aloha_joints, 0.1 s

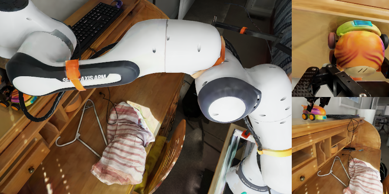R joints 4 34 20 -61 -14 120 9, 795 239 465, 43 12 -89, -23 97 2, 71. Camera 236 414 963, 29 -54 -79, -88 -47 0
[0.075, 0.586, 0.348, -1.066, -0.245, 2.103, 0.157, 0.80]

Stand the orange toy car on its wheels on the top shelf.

[0.097, 0.609, 0.329, -1.032, -0.254, 2.093, 0.137, 0.41]
